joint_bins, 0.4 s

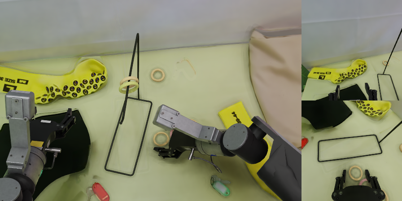R joints 24 36 -48 -93 19 39 31, 427 -31 15, 28 58 -76, 89 -45 -1, 52. L joints 8 18 2 -126 -23 60 7, 464 218 164, 80 -12 -59, -16 -99 -1, 70. Camera 172 21 983, 35 -3 -94, -8 -100 0

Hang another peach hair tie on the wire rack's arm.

127 128 128 128 127 127 126 87 128 128 128 128 128 128 128 255
